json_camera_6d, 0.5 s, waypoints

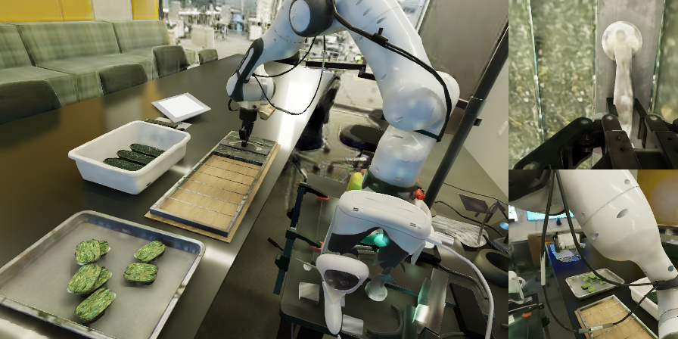R -42 -117 1269, -12 86 50, -29 45 -85, 19. Camera 586, 12 -86 -50
{"arm": {"position": [-0.042, -0.117, 1.269], "rotation": [0.950, 0.246, -0.194, -0.289, 0.447, -0.847], "gripper": 0.019}}

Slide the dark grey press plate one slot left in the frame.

{"arm": {"position": [-0.044, -0.126, 1.234], "rotation": [0.953, 0.239, -0.188, -0.281, 0.454, -0.846], "gripper": 0.000}}
